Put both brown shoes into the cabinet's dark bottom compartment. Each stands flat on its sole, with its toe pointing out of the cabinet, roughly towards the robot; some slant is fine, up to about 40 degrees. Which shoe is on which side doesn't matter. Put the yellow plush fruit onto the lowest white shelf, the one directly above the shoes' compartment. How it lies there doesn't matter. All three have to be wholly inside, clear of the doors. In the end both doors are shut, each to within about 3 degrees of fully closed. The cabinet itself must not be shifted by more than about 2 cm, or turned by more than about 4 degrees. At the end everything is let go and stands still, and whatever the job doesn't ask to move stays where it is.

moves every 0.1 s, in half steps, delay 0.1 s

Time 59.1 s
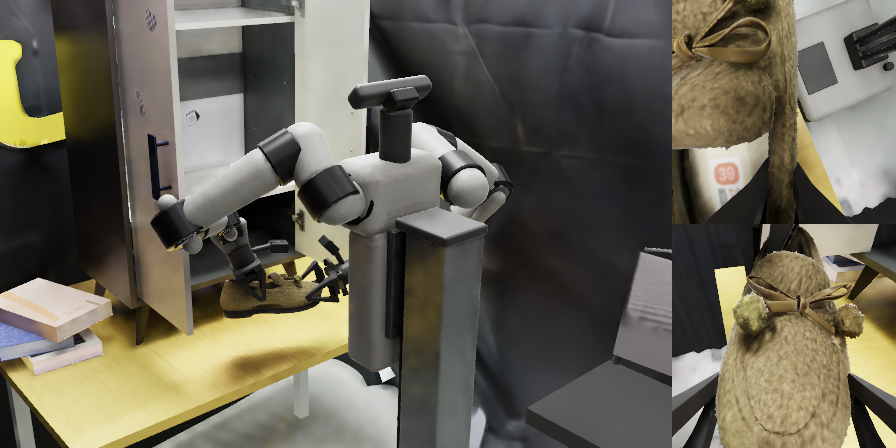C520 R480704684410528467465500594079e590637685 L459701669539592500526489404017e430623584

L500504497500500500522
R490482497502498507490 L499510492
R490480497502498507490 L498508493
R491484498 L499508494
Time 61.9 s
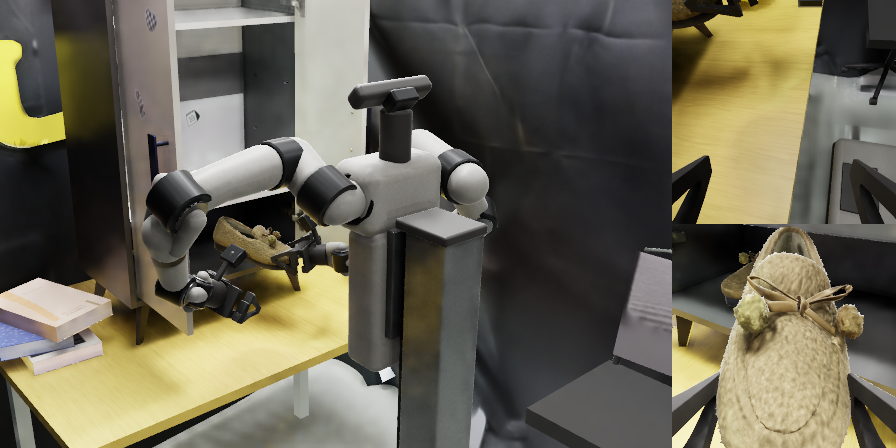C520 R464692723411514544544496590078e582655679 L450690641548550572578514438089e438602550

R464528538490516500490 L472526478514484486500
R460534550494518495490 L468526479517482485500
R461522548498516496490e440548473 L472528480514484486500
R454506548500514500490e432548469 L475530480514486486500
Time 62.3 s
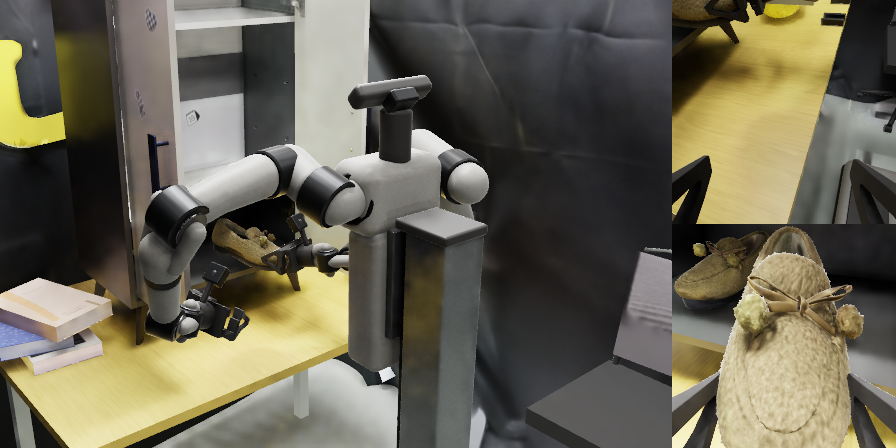C520 R457697734418518555556499583078e570663676 L443696635543536583586511450089e437610550

R448520543494514501490 L472530483517484485500
R455534531492512497490 L475532483514486486500
R454522535497510498490e422520479 L479532481515488484500
R450510553500512497490e409514479 L472534480518486484500
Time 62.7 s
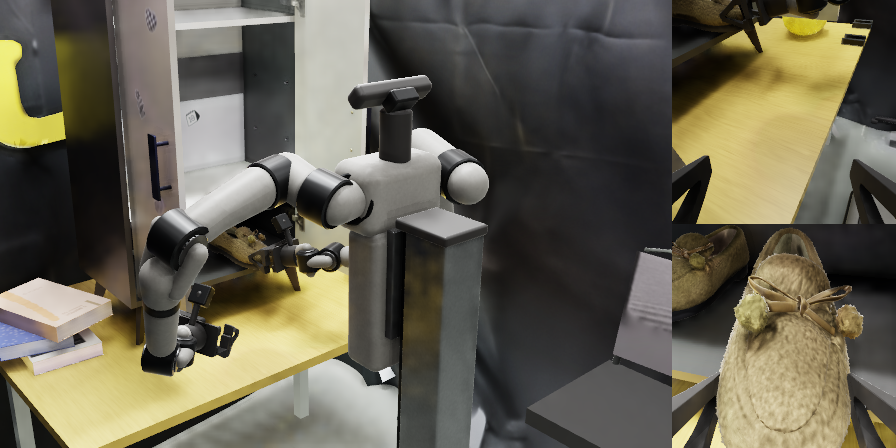C520 R449701741423519561562500578078e558668673 L437700632537523590591508460089e436619551

R456512536496510499490 L481532482513488487500
R452518525494504498490 L491528485512490489500
R454522535495504496490 L486520489513490490500
R467506532e435486494 L487518490508494493500
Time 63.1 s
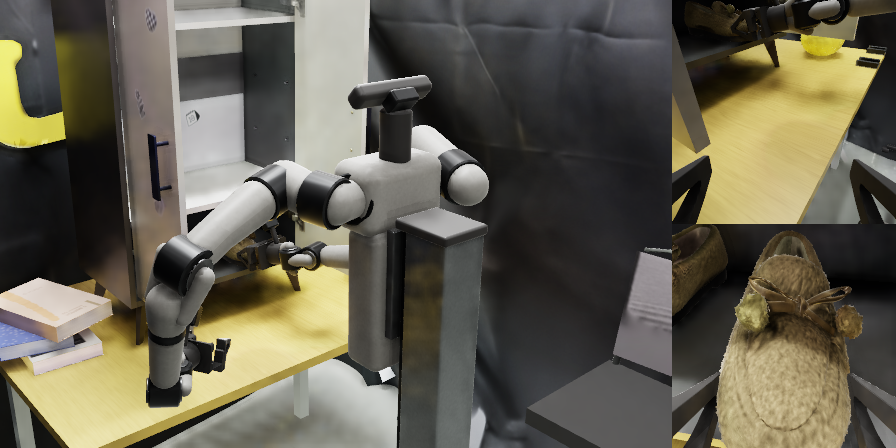C520 R440702752429520567568500573078e542667671 L432705628529510595596504471089e438630551

R471512520e445488492 L501510496
R470522512494500498490
R470522509494500498490
R477514507494498498490
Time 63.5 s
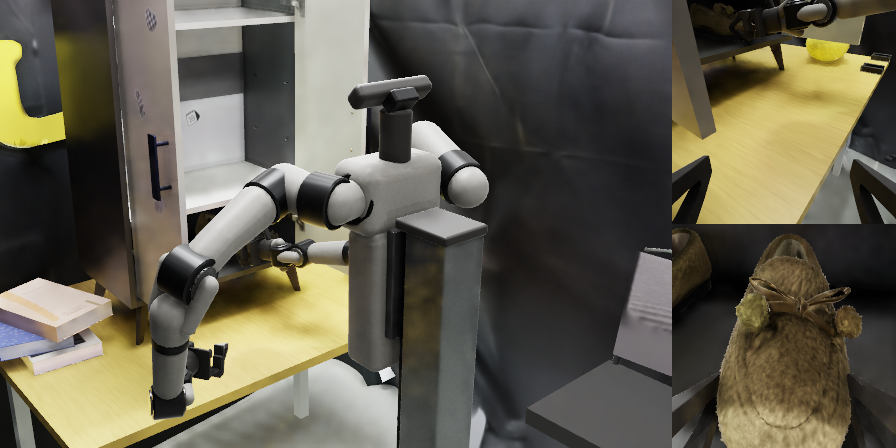C520 R436702758430520569570500571078e530662672 L432707628529508595596502471089e439633551

R482518503494496498490
R485520503495496496490
R484520500495498496490
R486520499494498498490
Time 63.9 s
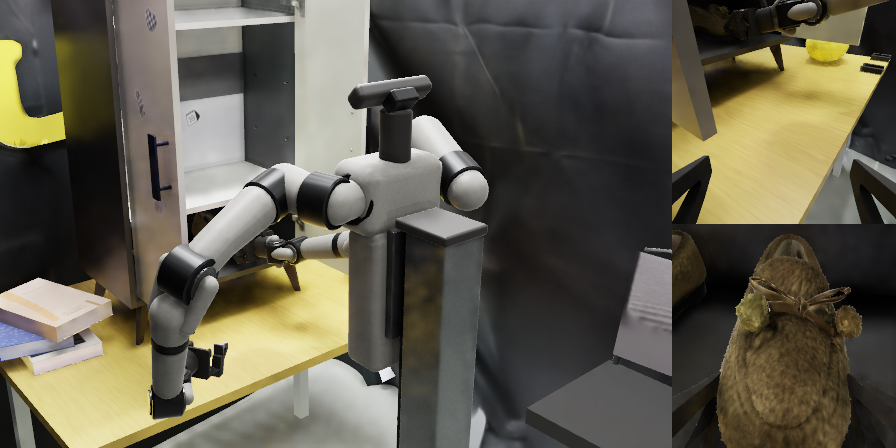C520 R433702761430520569570499572078e523656674 L432706628529508595596503471089e439634551

R486522499494498498490
R485522496494496498490
R488522496495498496490e474504487 L501504498
R489522488494498498490e483504489
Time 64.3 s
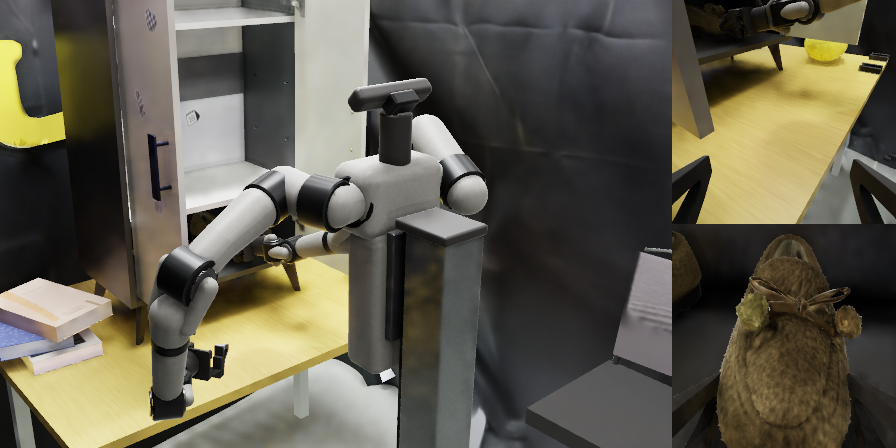C520 R432702763430521568570499572078e518653674 L432707627530508595595502470089e439634551

R491520485493496499490
R494520488494496498490
R497524488495498496490e498506493
R499522489e497508490
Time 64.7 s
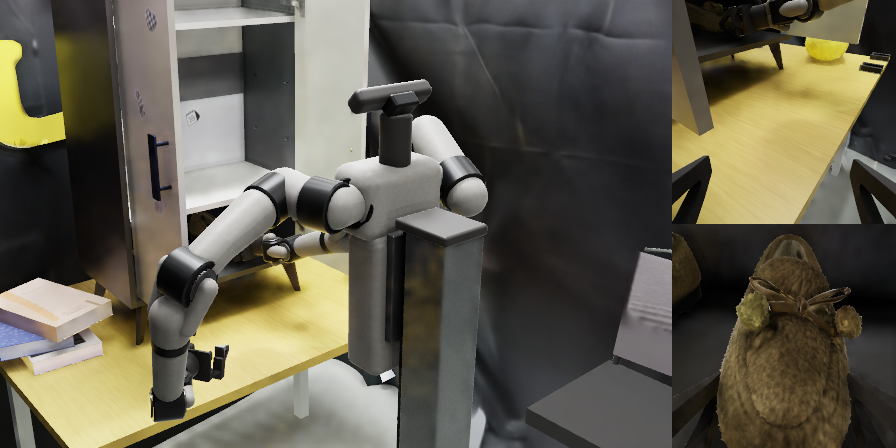C520 R431702763430521568570499572078e517652674 L432707627529508595596502471089e439634551

R496520486
R497520488
R499516492
R499514492
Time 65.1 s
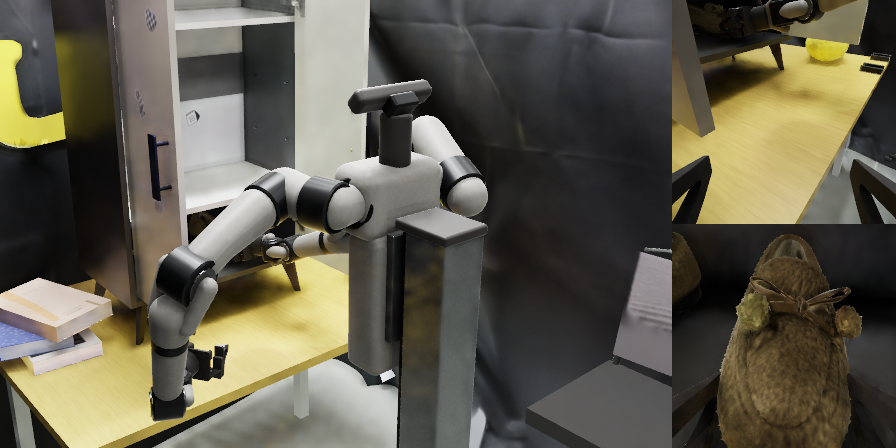C520 R431702763430521568570500571078e516652673 L432707627529508595596502471089e439634551

R501514493
R499512494
R502512497
R501510496
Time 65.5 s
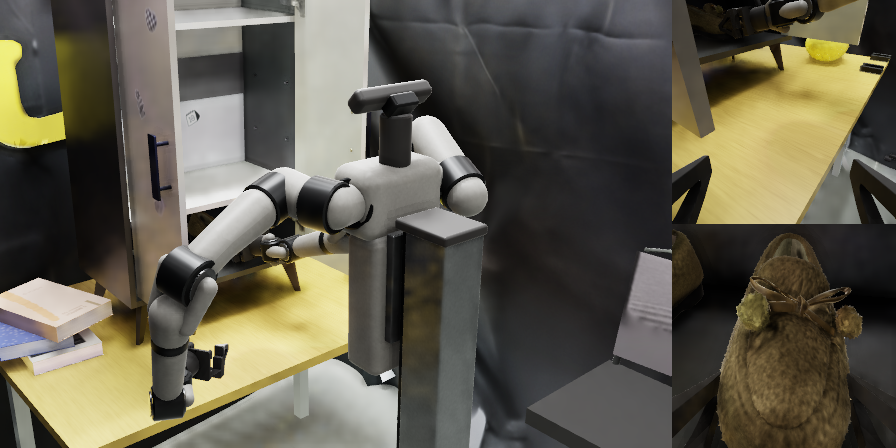C520 R431702762430522568570500572078e516653673 L432707628529508595596502471089e438634551

R501510496
R502508497
R504508498
R503508500
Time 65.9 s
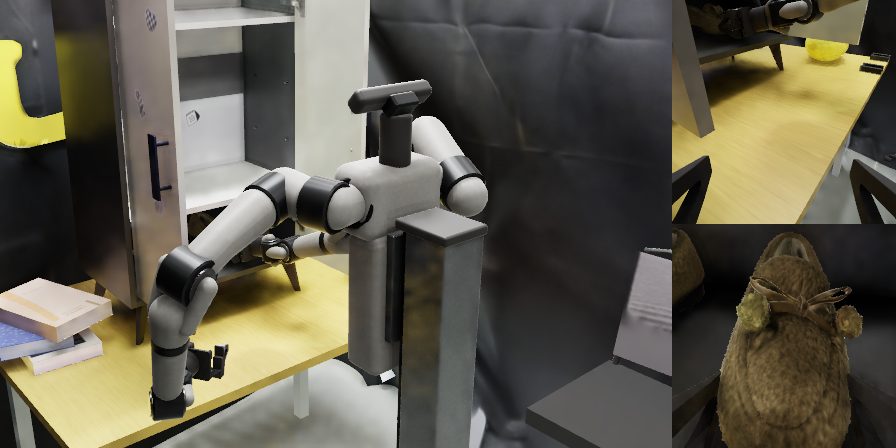C520 R431703762430522568569500572078e517653673 L432707628529508595596502471089e438634551

R503508500
R501506498
R501506498
R504506501
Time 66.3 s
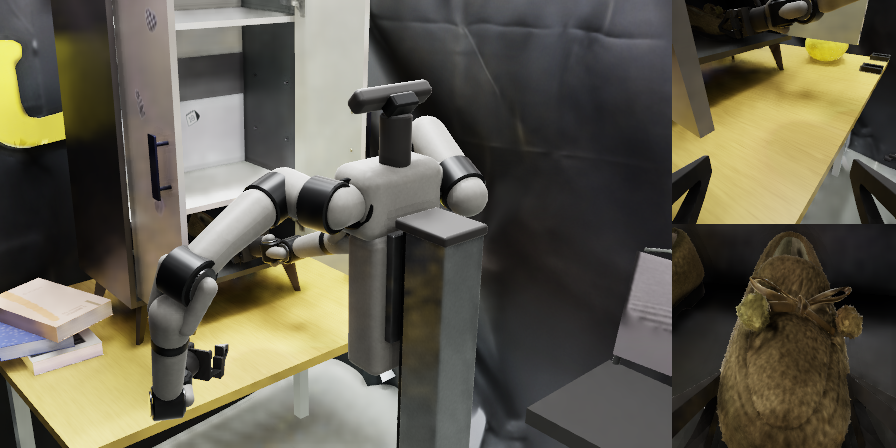C520 R430703762430522568569500572078e516653673 L432707628529508595596502471089e438634551

R504506501
R503506500
R503506500
R502504501
R502504501
R500504500
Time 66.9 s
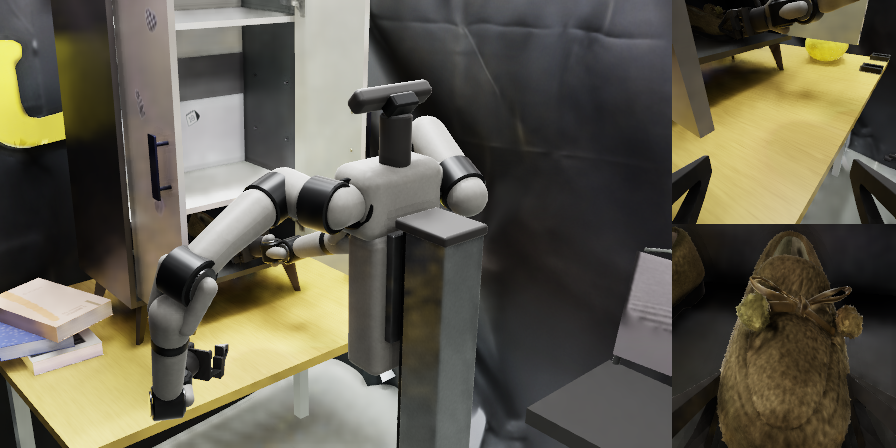C520 R431703762430522568569500572078e517653673 L432707628529508595596502471089e438634551

R500504500
R501504498
hold
R503504500500498500514
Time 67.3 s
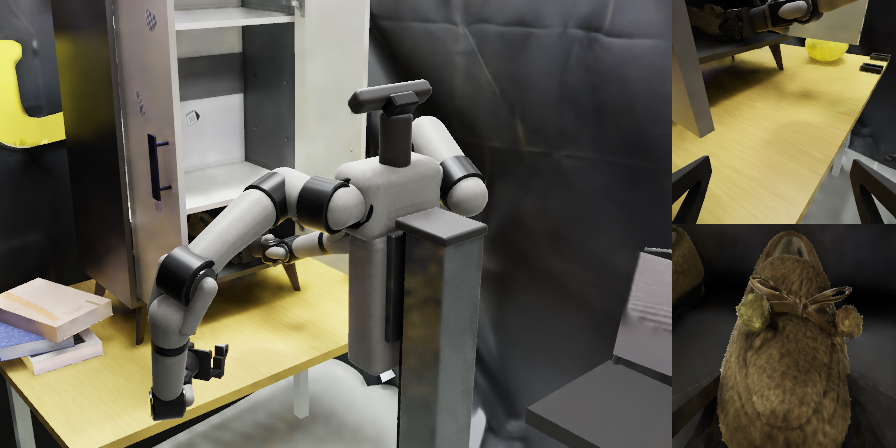C520 R430703762430522568569500572077e516653673 L432707628529508595596502471089e438634551

R503504502500500500514
R502504501500500500512
R499496502
R495478509
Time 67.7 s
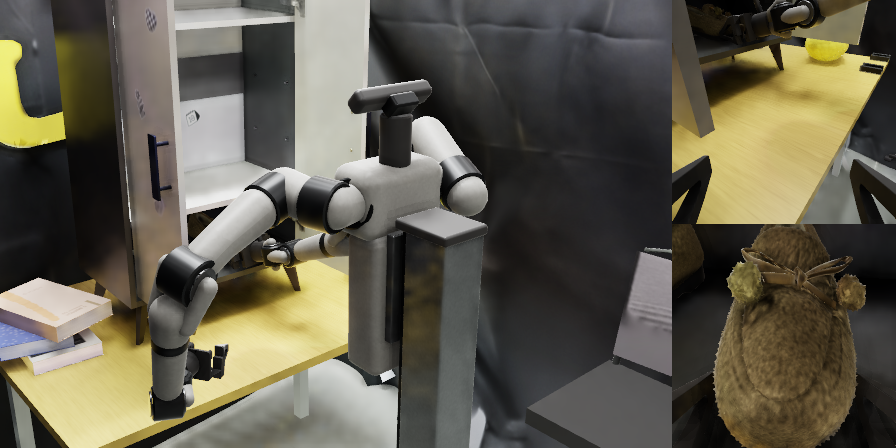C520 R431707760430525567569501572089e517653673 L432707627529508595596502471089e439634551

R497476513506500502500
R497478513
R512486497
R526494477
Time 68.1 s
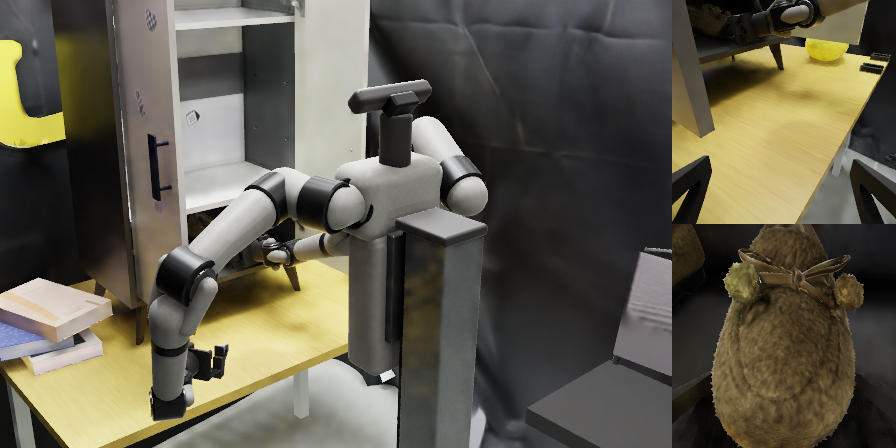C520 R429705759428523566568501573090e520655674 L432707627529508595596502471089e439634551

R552508473e612546530
R576532476497506495500e610550516
R580550474497504490500
R569532471499504494500
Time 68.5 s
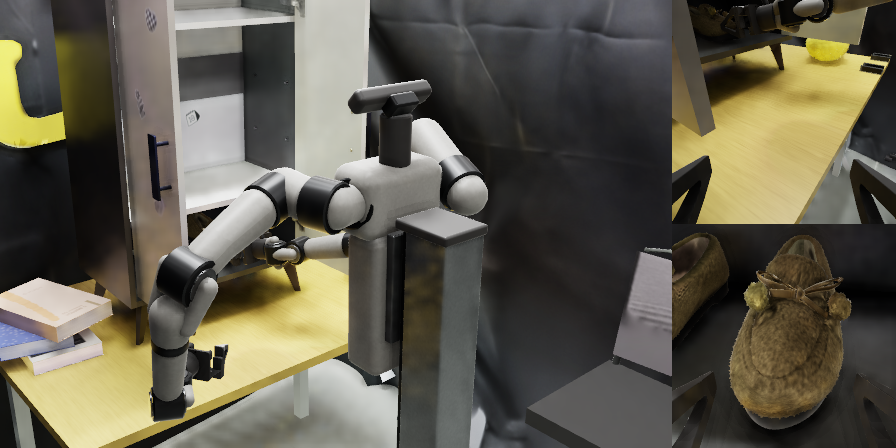C520 R437704753429522566568500573090e536661677 L432707627529508595596502471089e439634550

R557504461
R557490458502502501500e585546473
R555492467e572546465
R559508465501504498500
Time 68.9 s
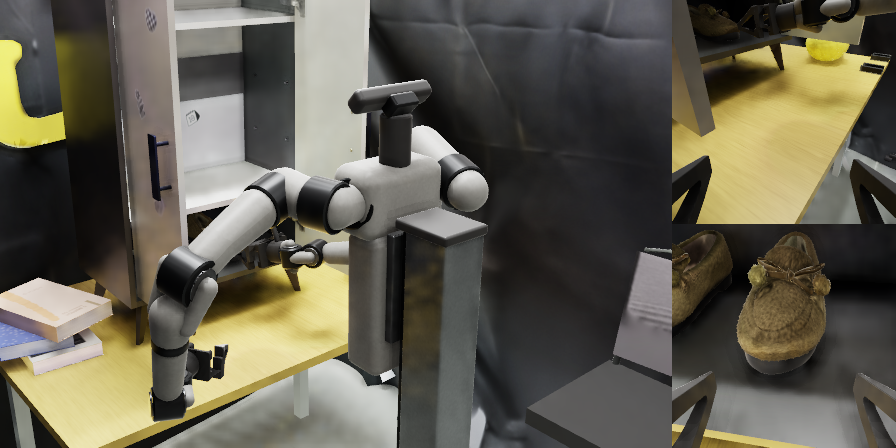C520 R445699744428520566568502573090e552668674 L432707627529508595596502471089e439634550

R555504467
R544496471503500500500
R534498476e534530461
R530502488e522530459
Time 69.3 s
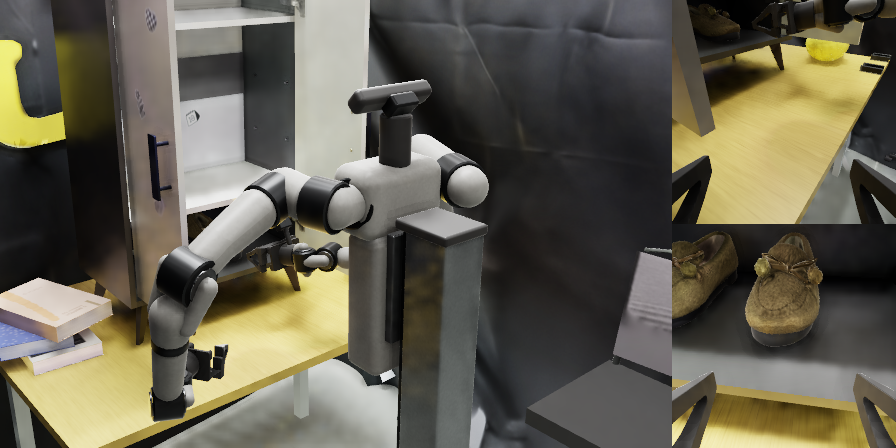C520 R453698738428519567568501573090e561673669 L432707627529508595596502471089e439634551

R520504485
R512500482500500503500
R514494488e507522465
R517502491e507526457
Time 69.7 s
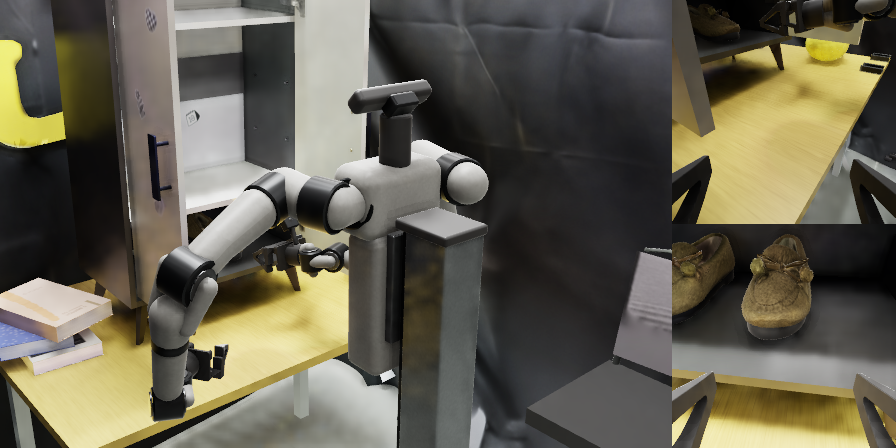C520 R456697736428518567568500573090e564676664 L432707627529508595596502471089e439634551

R514506488
R508500486
R510496490e499520463
R509500495e495518465
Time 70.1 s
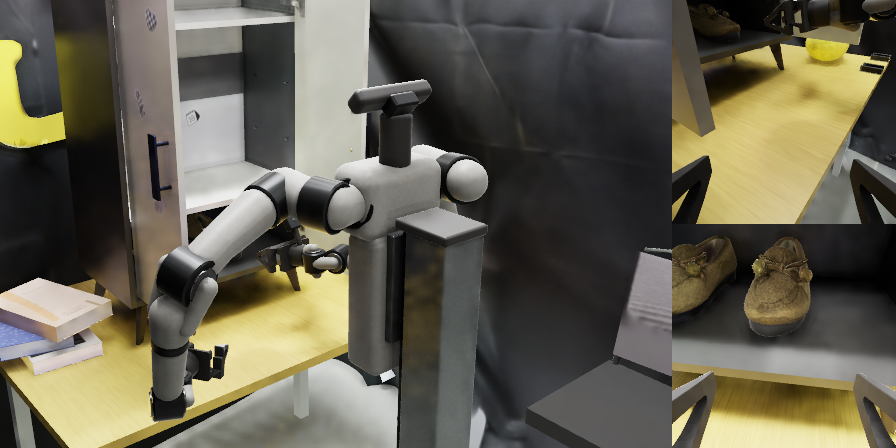C520 R458696734428518567568500573090e565679659 L432707627529508595596502471089e439634551

R505508497
hold
hold
hold
